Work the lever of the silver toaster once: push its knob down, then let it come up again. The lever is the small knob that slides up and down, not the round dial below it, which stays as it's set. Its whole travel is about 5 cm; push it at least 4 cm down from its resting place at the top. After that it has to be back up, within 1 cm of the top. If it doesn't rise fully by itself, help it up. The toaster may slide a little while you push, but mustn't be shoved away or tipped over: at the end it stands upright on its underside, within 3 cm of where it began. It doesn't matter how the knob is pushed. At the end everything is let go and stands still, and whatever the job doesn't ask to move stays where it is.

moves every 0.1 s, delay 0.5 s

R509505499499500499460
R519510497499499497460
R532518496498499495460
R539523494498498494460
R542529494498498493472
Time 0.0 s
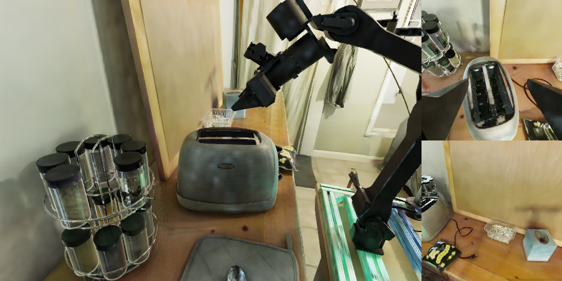C526 R519538376428566521528500596078

R542531495498498493483
R537530495497499494500
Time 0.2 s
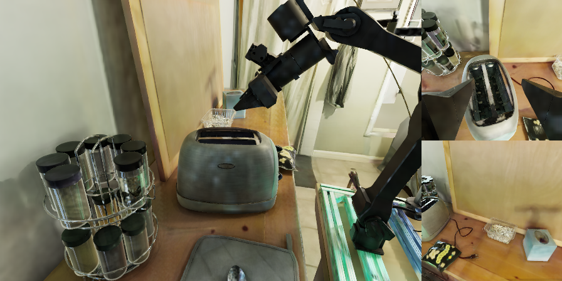C526 R521540376429567521528500596049

R532529496498499495500
R522521497499498497500
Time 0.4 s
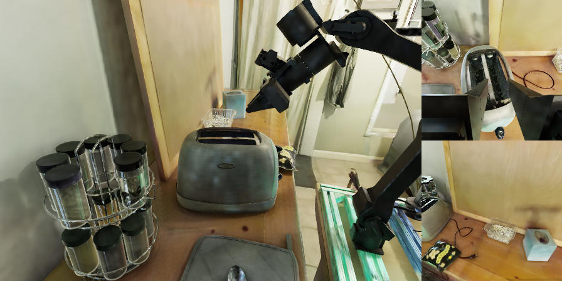C526 R532545374432571518527501596008

R514514498499499498500
R506506498
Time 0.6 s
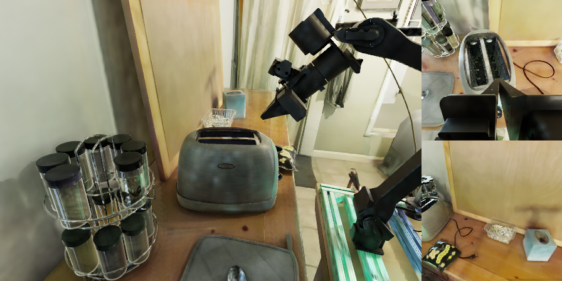C526 R540551373435575516526501597000

R502502499
hold
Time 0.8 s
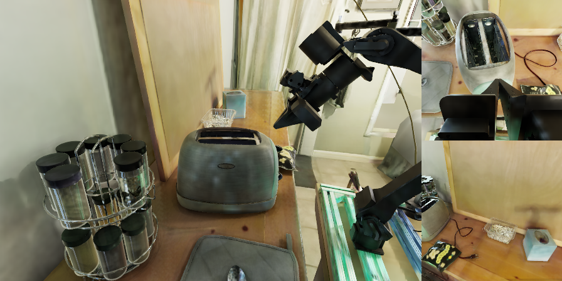C526 R546556372438577514525502597000

hold
R498506500
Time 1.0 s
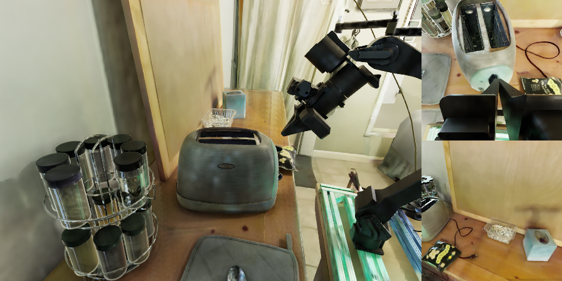C526 R548558372438578513524503597000

R495513499
R494516500
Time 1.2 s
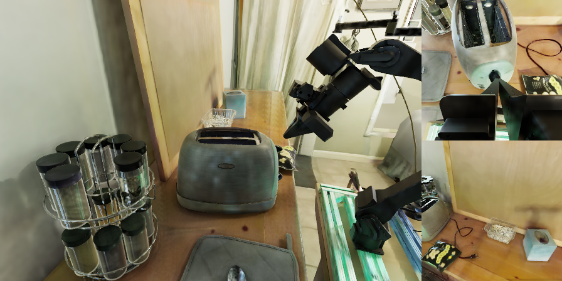C526 R549559372439578513524503597000

R495516500
R498517500
R500519500
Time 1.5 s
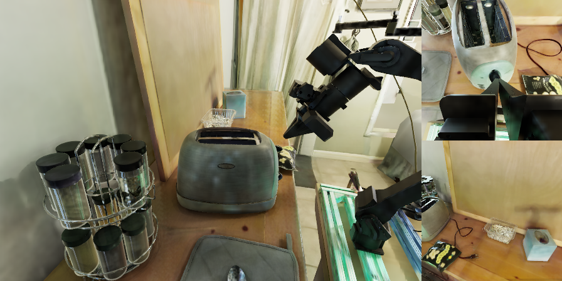C526 R548560371438578513524503597000

R500521500
R500521500
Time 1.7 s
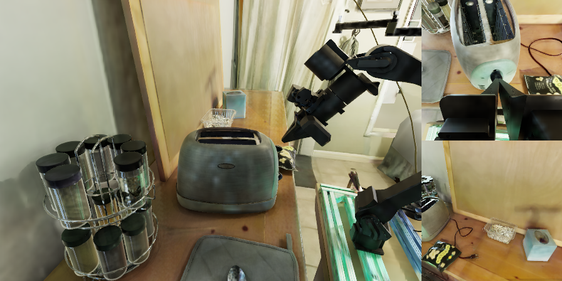C526 R547564371438578513524503597000

R500520500
R500517500
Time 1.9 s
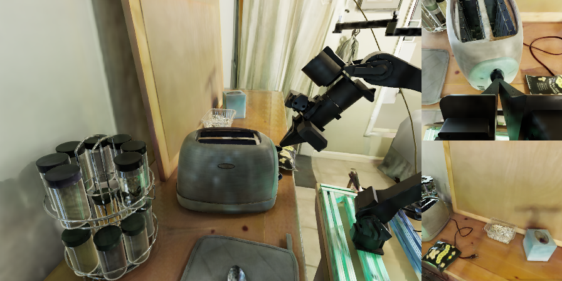C526 R547566371438577514524502597000

R500512500
R500508500
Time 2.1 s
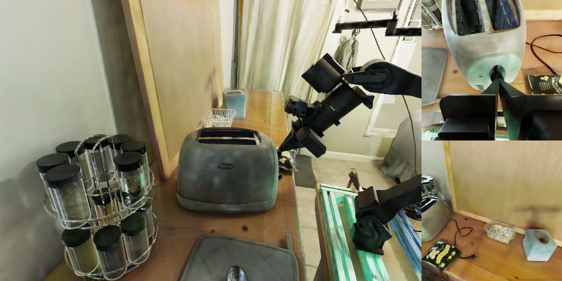C526 R547570371438577514524503597000

R500504499
R500502500
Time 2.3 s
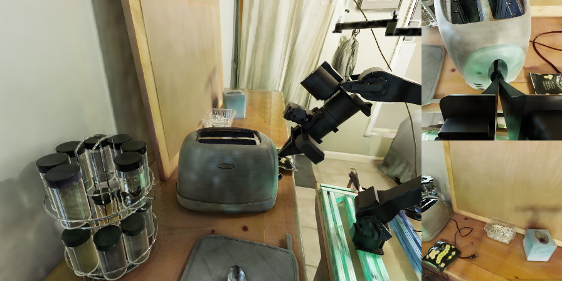C526 R547573371438577514524503597000

hold
hold
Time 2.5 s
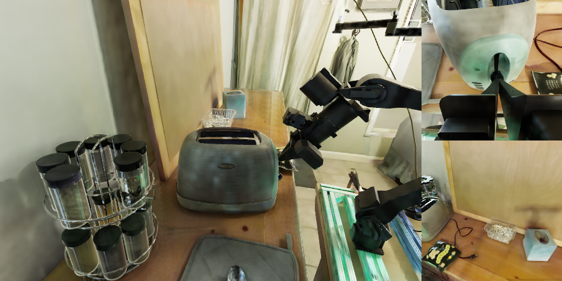C526 R547576371438577513524503597000

hold
hold
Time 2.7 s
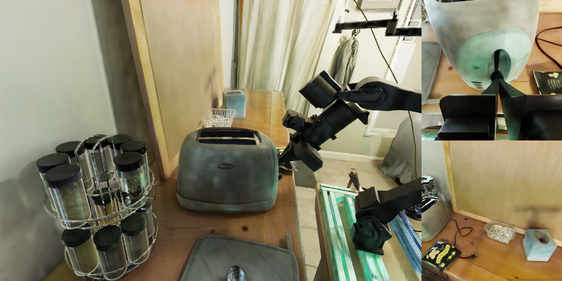C526 R547577371438577514524503597000

R500495500
R500487500
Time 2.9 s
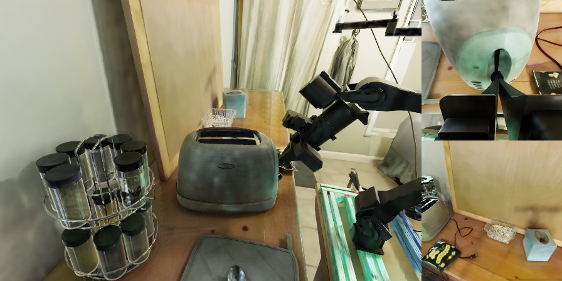C526 R547576371438577513524503597000

R500476500
R500470500
R502466500
R504466500
R508467500500500500540
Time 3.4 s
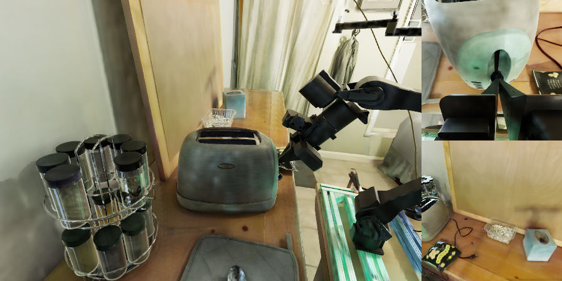C526 R547575371438577513524503597000

R512469500500500500540
R512475499501500501540
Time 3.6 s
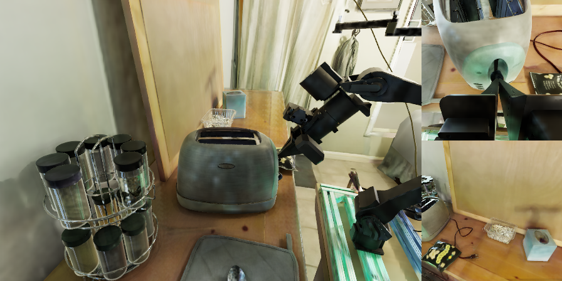C526 R547569371438578513524503597000

R510483499501500500540
R507489500500500500538
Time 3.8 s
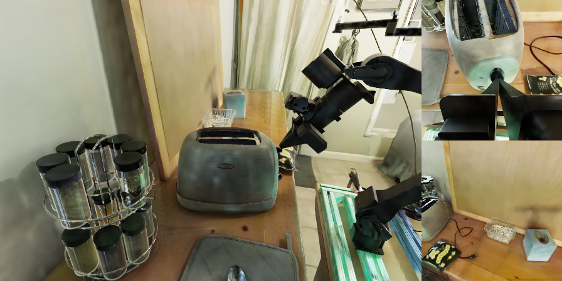C526 R548561371439578513525503597004

R505492500500500501526
R502496500500499501505
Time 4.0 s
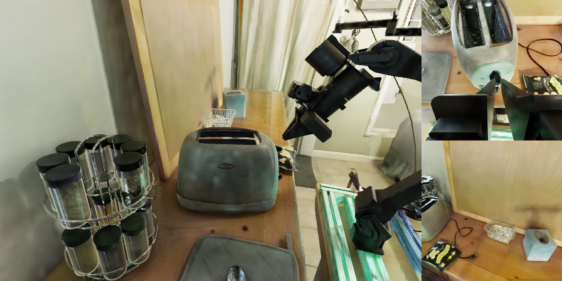C526 R550555371439578513525503597039

R500498500
R500498500
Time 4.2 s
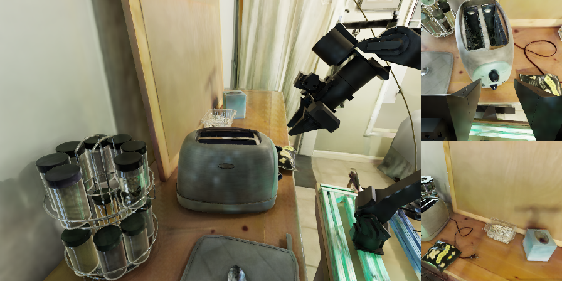C526 R551553371439578513525503597059

hold
hold
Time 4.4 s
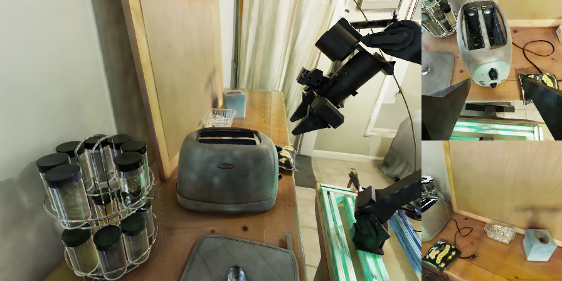C526 R552551371439578513525503597087

hold
hold
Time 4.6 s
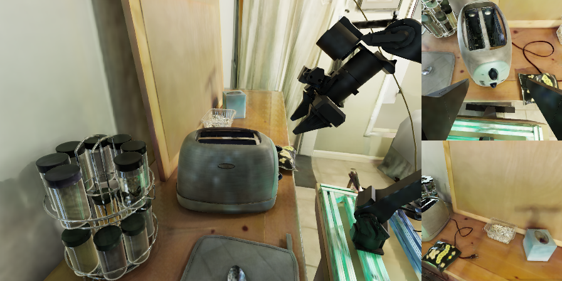C526 R553551371438578512524503597086

hold
hold
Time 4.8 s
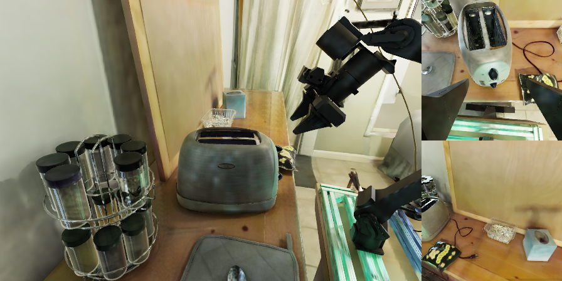C526 R552551371438578512524503597086

hold
hold
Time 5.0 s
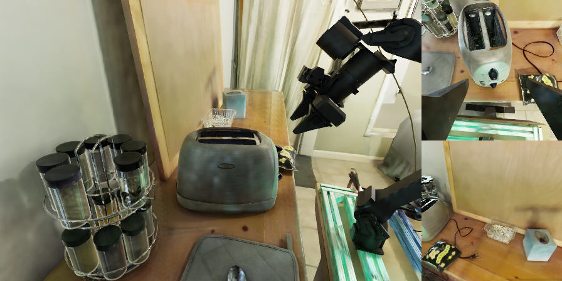C526 R552551371438578513524503597086

hold
hold
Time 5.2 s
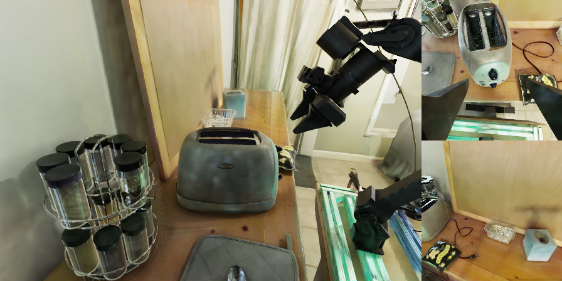C526 R552551371438578513524503597086

hold
hold
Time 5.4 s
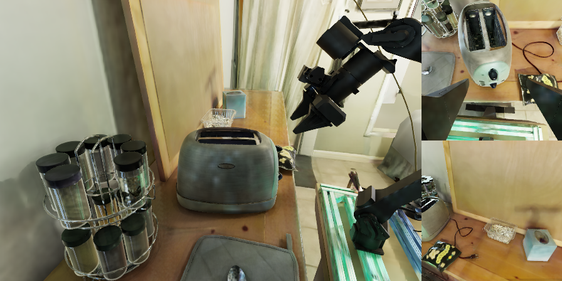C526 R552551371438578513524503597086

hold
hold
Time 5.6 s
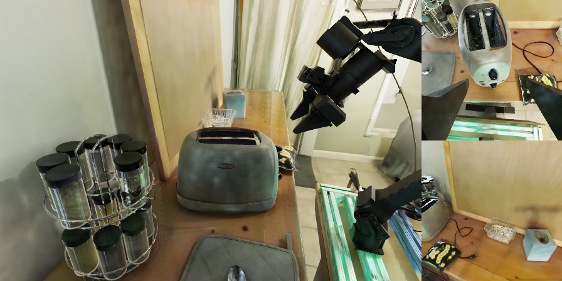C526 R552551371438578513524503597086

hold
hold
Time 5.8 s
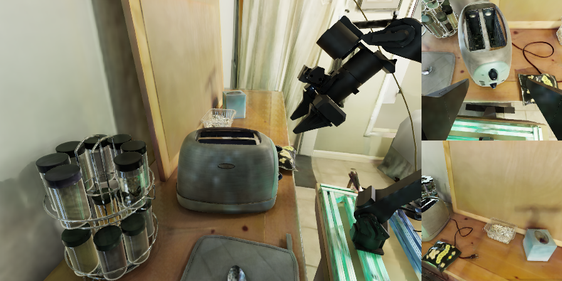C526 R552551371438578513524503597086

done
